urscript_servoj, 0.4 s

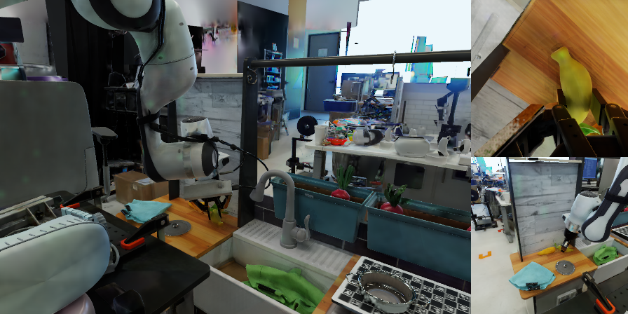R joints -14 65 9 -98 -48 179 -7, 653 21 22, 29 7 -96, -66 74 -14, 27. Camera 23 -598 459, 74 62 -26, 64 -77 0
servoj([-0.2441, 1.1371, 0.1566, -1.7099, -0.8342, 3.1221, -0.1136])
rq_move(174)

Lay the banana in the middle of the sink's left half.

servoj([-0.2367, 0.9034, 0.0591, -2.0248, -0.8039, 3.2367, 0.0207])
rq_move(255)
